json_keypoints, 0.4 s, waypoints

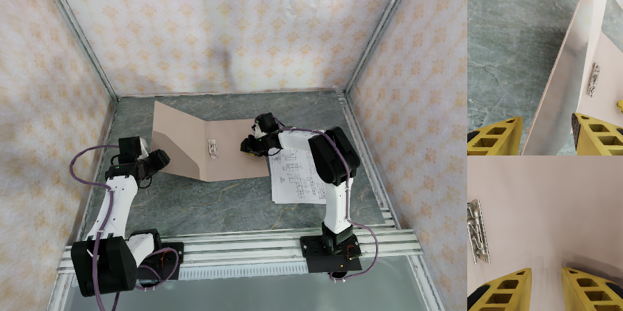R 396 -37 22, 25 56 -79, 0 -81 -58, 24. L 286 286 134, 61 -19 -77, 36 -80 48, 43. Camera -185 46 914, 53 -3 -85, -5 -100 1
{"right": {"points": [366.3, -104.4, 116.5, 395.9, -18.7, 34.8, 396.0, -54.6, 9.1]}, "left": {"points": [213.2, 308.3, 227.1, 297.3, 260.3, 149.4, 274.5, 311.2, 119.3]}}

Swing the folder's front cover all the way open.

{"right": {"points": [361.4, -106.7, 96.0, 388.4, -26.6, 8.1, 386.7, -63.5, -15.2]}, "left": {"points": [222.2, 345.9, 175.2, 300.7, 284.7, 98.7, 267.7, 336.9, 58.5]}}
